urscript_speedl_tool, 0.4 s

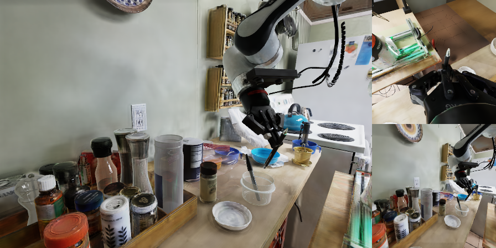R 237 146 461, 22 73 -65, -95 1 -31, 10. Camera 330, 0 21 98, 100 0 0

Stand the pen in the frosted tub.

speedl(in_tool([-0.086, 0.001, 0.066, 0.00, 0.00, 0.00]), a=5)
rq_move(255)
